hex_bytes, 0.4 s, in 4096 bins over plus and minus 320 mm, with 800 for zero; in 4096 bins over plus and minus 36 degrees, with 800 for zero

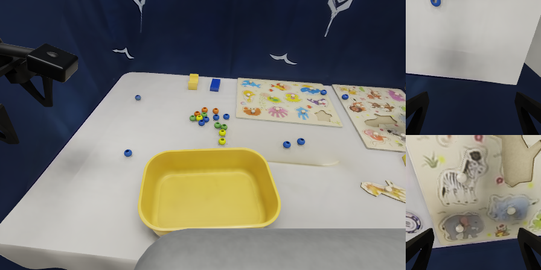R 568 325 366, 9 99 6, 20 -8 98, 89. L -279 210 243, 0 100 -4, 0 -4 -100, 90. Base. Camera 390, 0 72 70, 100 0 0

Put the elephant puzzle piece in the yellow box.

74A78183F8EE73D7C8032800800800800800800014800800800
